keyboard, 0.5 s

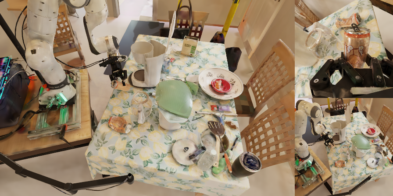R -179 818 797, 23 61 -76, -85 50 15, 57. Camera 932, 1 77 64, 100 -1 0

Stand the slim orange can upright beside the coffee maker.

> d9 w8 k15 q9 j10 x1
